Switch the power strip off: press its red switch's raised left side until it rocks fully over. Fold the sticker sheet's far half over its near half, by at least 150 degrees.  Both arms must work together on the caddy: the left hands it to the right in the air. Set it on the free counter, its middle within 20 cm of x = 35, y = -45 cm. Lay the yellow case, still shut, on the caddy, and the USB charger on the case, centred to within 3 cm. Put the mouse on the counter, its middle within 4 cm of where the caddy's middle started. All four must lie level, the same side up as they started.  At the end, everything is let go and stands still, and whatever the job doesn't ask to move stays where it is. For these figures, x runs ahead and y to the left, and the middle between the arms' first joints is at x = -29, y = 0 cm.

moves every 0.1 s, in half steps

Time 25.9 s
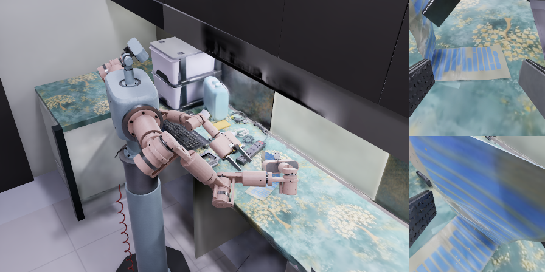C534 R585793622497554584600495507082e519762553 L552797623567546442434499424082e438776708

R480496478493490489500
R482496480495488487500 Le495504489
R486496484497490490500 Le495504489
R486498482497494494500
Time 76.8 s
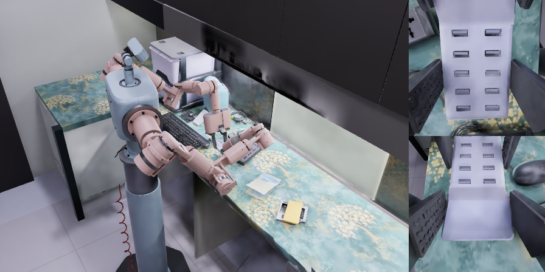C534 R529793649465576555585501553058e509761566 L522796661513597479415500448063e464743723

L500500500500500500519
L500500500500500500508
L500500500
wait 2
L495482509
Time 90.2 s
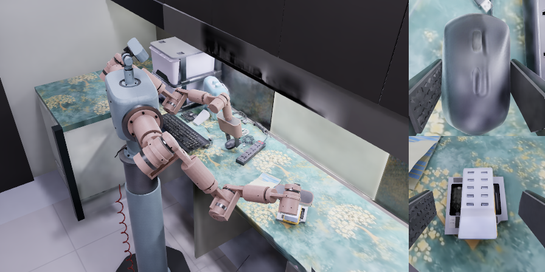C534 R599793556524576560593499463081e524763534 L541810687519597517569499427057e466744708

L489494495
L491494495
L492496495
L492496495
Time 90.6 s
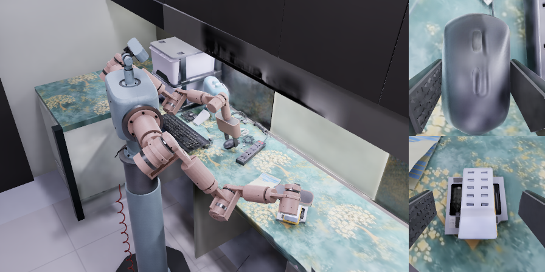C534 R599793556524576560593499463081e524763534 L539809686519597516569499427057e466745708

L492498495
L494498495
L494498495
L494496497
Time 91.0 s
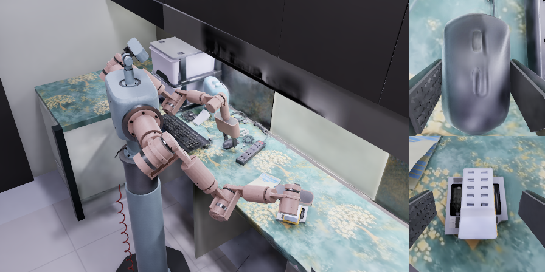C534 R599793556524576560593499463081e524763534 L538808685518597516569499427057e465745708

L496496498
L496498498
L496498498
L496498498
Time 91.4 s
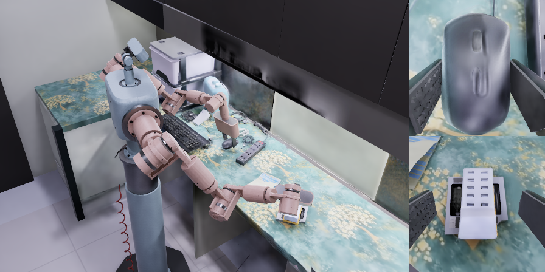C534 R599793556524576560593499463081e524763534 L537808684518597516569499427057e465746708

L496498500
L496498498
L496498498
L496498498
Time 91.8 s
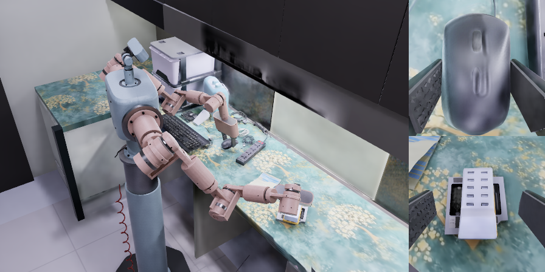C534 R599793556524576560593499463081e524763534 L536807684518597516569499427057e465746708

L496498498
L496498498
L496498500
hold
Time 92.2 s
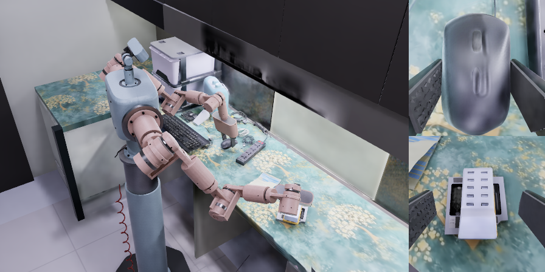C534 R599793556524576560593499463081e524763534 L536807683518597516569499427057e465746708

hold
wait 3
L498500498500502500490e500500500
L495504493500510502490e496506500
L487508487500520504490e492514501
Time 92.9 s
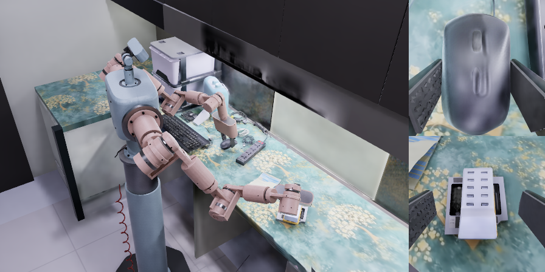C534 R599793556524576560593499463081e524763534 L535807682519597516565500424057e464748708

L480510478498530504490e486522502
L475514473498538504490e481530506
L467516470498546504490e477534506
L461516467498550504490e473538505
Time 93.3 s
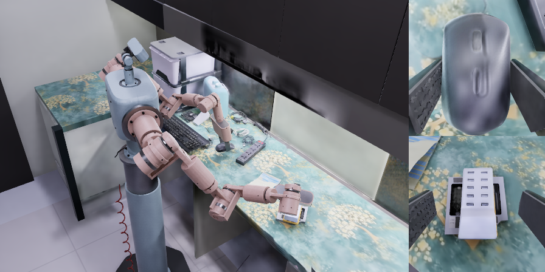C534 R599793556524576560593499463081e524763534 L529810676520598508538500408057e460754709

L458516465498554502490e471540505
L456514463498556502490e467540504
L452512464498556502490e468540502
L451510466498556500490e466540502
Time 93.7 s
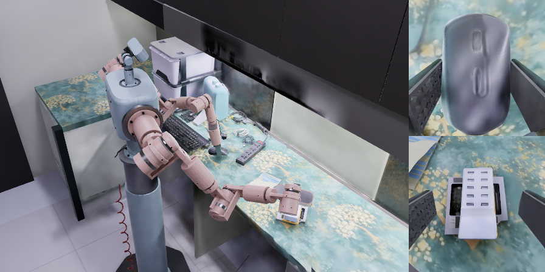C534 R599793556524576560593499463081e524763534 L520812669521598499496499400057e454762710

L451510468498552498490e463538504
L453508471498548498490e465534504
L457504475498546496490e468532502
L462502480496540496490e470528503
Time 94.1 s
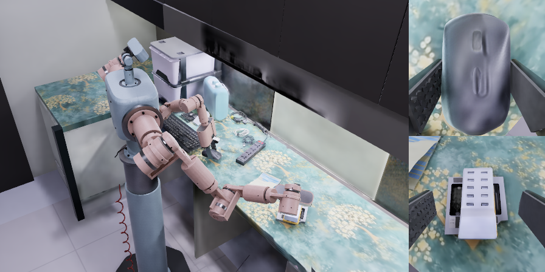C534 R599793556524576560593499463081e524763534 L511813663522597490461500408057e447768710

L466502482496532498490e476522501
L475500487498522498490e482516500
L485500492500512498490e490508499
L492502497e496504500
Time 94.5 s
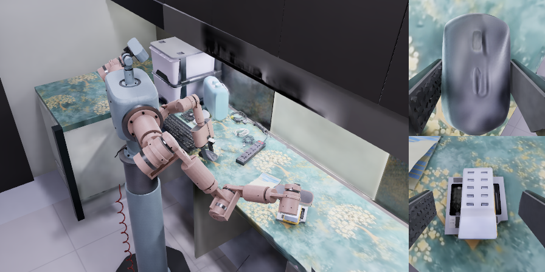C534 R599793556524576560593499463081e524763534 L507813661522597486449499414057e444771710

L498500500
hold
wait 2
L500512498
L500524498
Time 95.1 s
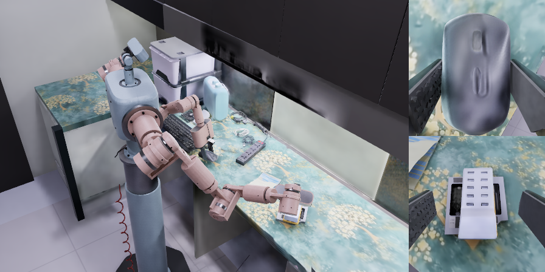C534 R599793556524576560593499463081e524763534 L507814661522597486448500415057e443772710

L500518500
L498516500
L500520500
L500522500e483514490
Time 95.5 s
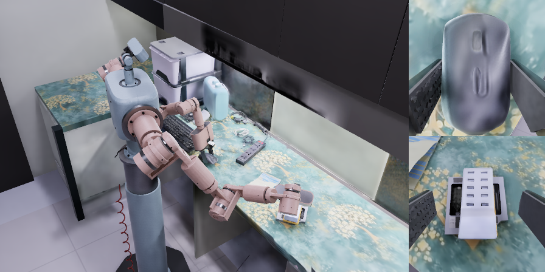C534 R599793556524576560593499463081e524763534 L507817661522597486448500415057e442773711

L500520500e483514486
L498516500
L498510498
L500504500498500500519
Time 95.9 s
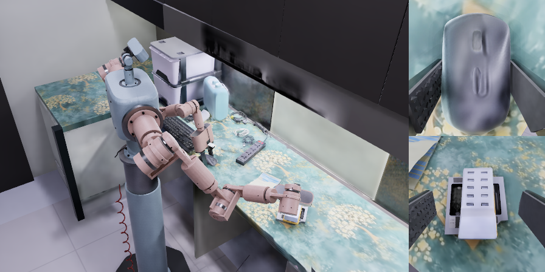C534 R599793556524576560593499463081e524763534 L507821661522597486448500414061e440775710

L500502500500500500519
L500502500500500500509
hold
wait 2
L500484500
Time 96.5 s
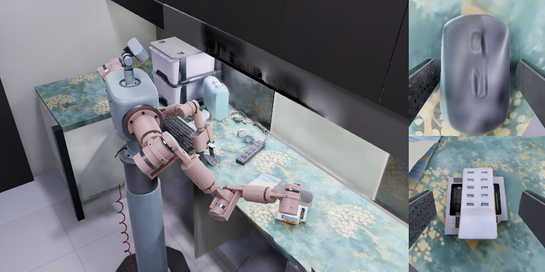C534 R599793556524576560593499463081e524763534 L507821661522597486448500414074e440775709

L500470500
L500454500
L500442500
L502426498500502500507
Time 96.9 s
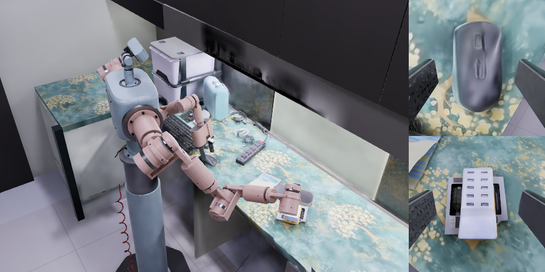C534 R599793556524576560593499463081e524763534 L506813662522597487448500415074e443773709

L504418498500502500507
L504450498
L502484498
hold
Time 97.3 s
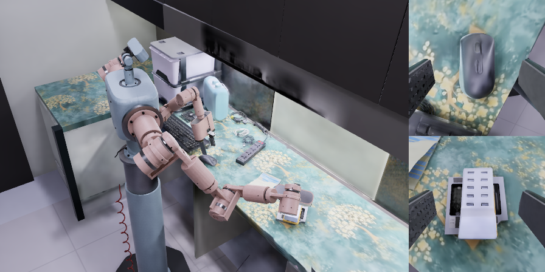C534 R599793556524576560593499463081e524763534 L507802662522597486447500415081e448768706

hold
hold
hold
hold
